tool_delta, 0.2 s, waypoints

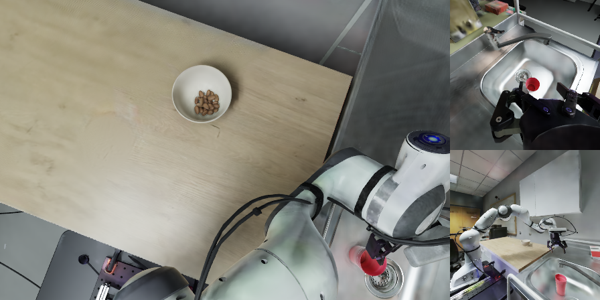R 391 766 -139, 18 74 -64, -96 0 -27, 88. Camera 869, 0 99 13, 100 0 0

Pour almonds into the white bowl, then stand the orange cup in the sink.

R504503494500501500499
